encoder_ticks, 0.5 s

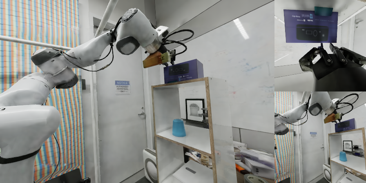R joints 80 54 -123 -120 109 111 -77, 654 -81 418, 91 20 -36, -22 98 0, 34. Camera 153 -453 247, 56 83 4, 83 -56 -7
2959,2664,650,685,3287,3313,1169,34

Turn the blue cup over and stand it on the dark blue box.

3058,2699,506,554,3211,3215,1136,79
